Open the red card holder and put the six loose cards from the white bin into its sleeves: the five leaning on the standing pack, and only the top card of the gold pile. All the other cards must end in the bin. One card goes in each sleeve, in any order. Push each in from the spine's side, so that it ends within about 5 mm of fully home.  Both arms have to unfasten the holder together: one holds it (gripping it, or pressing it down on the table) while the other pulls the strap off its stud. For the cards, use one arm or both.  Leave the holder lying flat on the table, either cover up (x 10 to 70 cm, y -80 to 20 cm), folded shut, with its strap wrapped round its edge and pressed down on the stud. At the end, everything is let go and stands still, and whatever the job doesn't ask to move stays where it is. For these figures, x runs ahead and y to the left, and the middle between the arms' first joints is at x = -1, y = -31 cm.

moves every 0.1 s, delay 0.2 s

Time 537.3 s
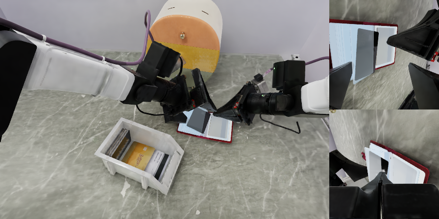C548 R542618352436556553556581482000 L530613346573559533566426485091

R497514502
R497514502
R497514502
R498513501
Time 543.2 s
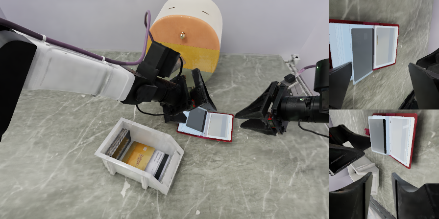C548 R554603332437558552558579482039 L530613346573560533566427486091

R513500474 L533478488505498495500
R506503485 L543476487505498495500
R505504490 L549473489505499494500
R506504493 L550478495505499495500
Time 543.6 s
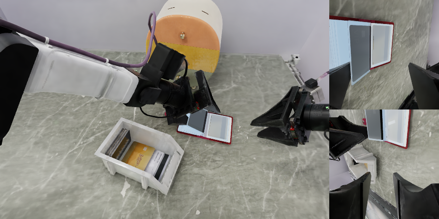C548 R558601324437559551558579481039 L534613342572560534567427486091

R507503495 L548484502506498495500
R506502496 L537489505505498496500
R506499499 L527491505505498496500
R504498500 L520489506505499496500
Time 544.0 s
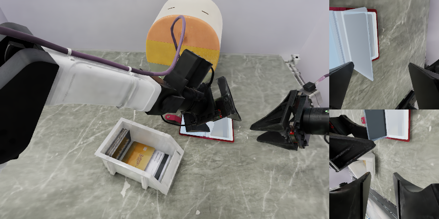C548 R559602323437559550559579481039 L546614337571561534568429484091

R501499501 L518490507505499495500
L517475507506500493500
L516461506508500491500
R486498497 L504455508506500491500
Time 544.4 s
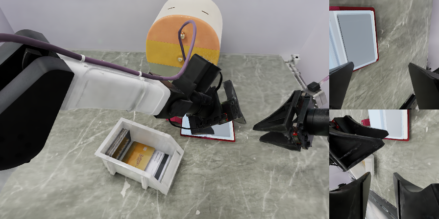C548 R560602323438559552559578482039 L548615337571562535569429485091

R472495493500502499500 L492450510504500491500
R460492491500504498500 L482444512503500491500
R470492497500505497500 L485445510504500491500
R474493503500508497500 L479444516505500490500
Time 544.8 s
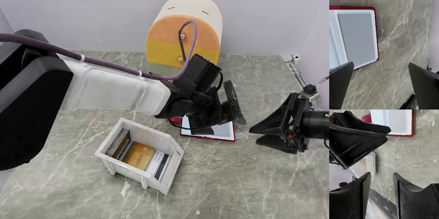C548 R552601319436558550559579484039 L545614336569564534570430486091

R475496505498511497500 L475449516506501490500
R466497501497511496500 L468456513506503491500
R474495503499509496500 L477458512507503491500
R477493507500512496500 L478457514508503490500
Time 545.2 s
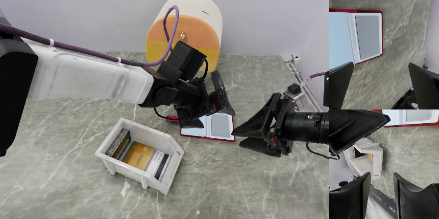C548 R541599315437560549561578484039 L536610340569564534570430490091

R476495508499513496500 L478457514509504490500
R467495504499513496500 L471459513509505491500
R474494506501511497500 L479458515510504490500
R477492510502514497500 L479459518511504490500
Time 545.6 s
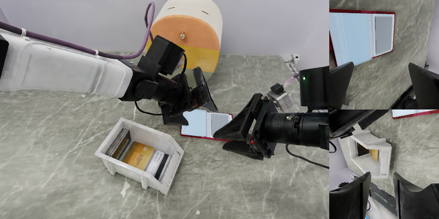C548 R530597312439563549563575482039 L525609342569565533570429492091

R475490512502515497500 L478462517511504490500
R466487509503514497500 L473466517511505491500
R472485511504512499500 L480464517511504491500
R472482518505514499505 L484456526514502490500
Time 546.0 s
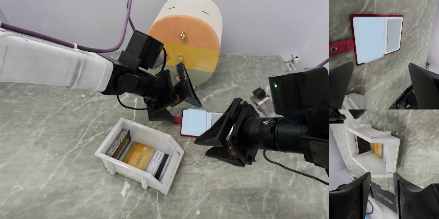C548 R520598308443567548566572478039 L515610345569565532570429493091

R469482521506515499505 L488450530515500489500
R459481518506514499500 L484448536516498489500
R466481517506512500500 L488450533516498490500
R469483523507513502500 L487447537517497490500
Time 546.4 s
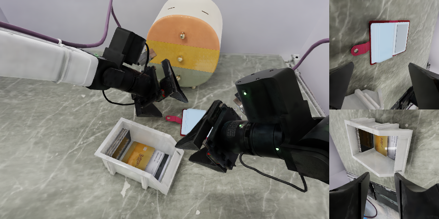C548 R510597306447569548568569476044 L508609350569564535569428495091

R468485526507513502500 L489443540518497490500
R461487525507512502500 L487439544519496489500
R467486522507510503500 L492439540519498490500
R466486525507510504500 L499444531518500490500
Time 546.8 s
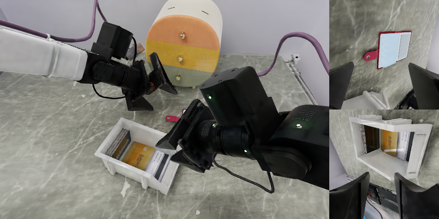C548 R501598307450571550569567473044 L501607358567563540569428498091

R463488529507510504500 L507449520517502491500
R459490528507508504500 L510453515516503492500
R454494527507507504500 L510454515515503492500
R456496527507508505500 L510454514515503492500
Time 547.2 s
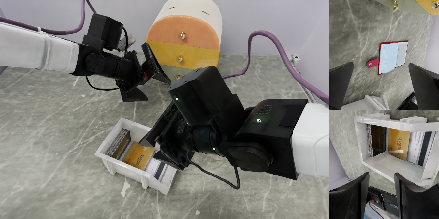C548 R492599310452571551569567472044 L498605362566560544568427498091

R464493526507508505500 L509456513514503493500
R473495523507508505500 L507462512513502494500
R482496520508507505500 L504474508509502496500
R485500519508507505500 L502491505504501498500
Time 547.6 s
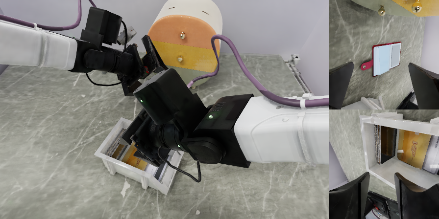C548 R483603313452572551569566472044 L500596365570552548564424490091

R486505518507507504500 L500504501
R489510516506506503500 L498510500
R492512514505506502500 L498510500497499501500
R494511512505506502500 L498510500497499501500
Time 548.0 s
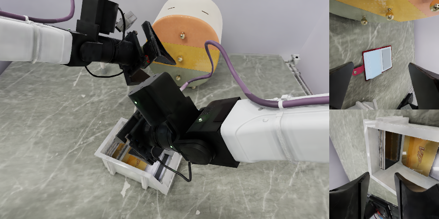C548 R480605315451569553567569473044 L502591366573547550561422484091

R495506511505506502500 L498510500
R495504512505506502500 L498510500
R495505511505506502500 L498510500
R495507511505506502500 L498509500
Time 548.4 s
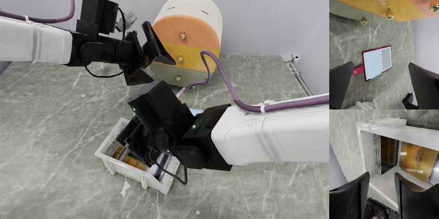C548 R480609316450569553567569473044 L502591366573547550561422484091

R497510510504506501500 L498509499
R497508510504506501500 L499508499
R496503511504506501500 L499507499
R497500511504506501500 L500505499
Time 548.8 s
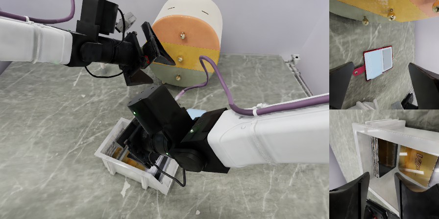C548 R479611316450569553567569473044 L501592366572548550562423485091

R497499510504506501500 L500504499
R497499510504506501500 L499502498
R497499510504506501500 L499501498
R497499509504506501500 L500501499
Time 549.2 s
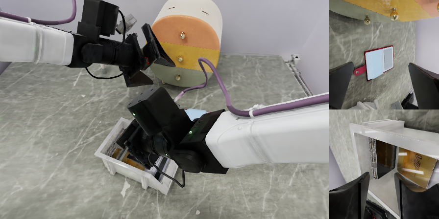C548 R479612317450568554567570473044 L501593366572548549562423486091

R498498507503505501500
R498496505503503501500
R499496504
R500498502
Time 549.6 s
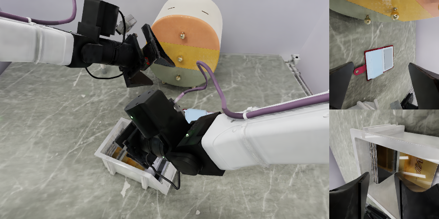C548 R479612318453566558565571472044 L501593366572549549562423486091

hold
hold
hold
R500501499
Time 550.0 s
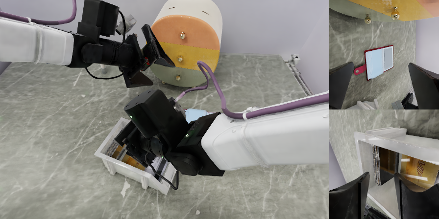C548 R479612319453566559564571472044 L501593366572549549562423487091

R501503498499499499500
R502505498
R502507497498499498500
R503509497
R504510496498499497500
R504509497498499498500
R503508497
R503508497
R503508497
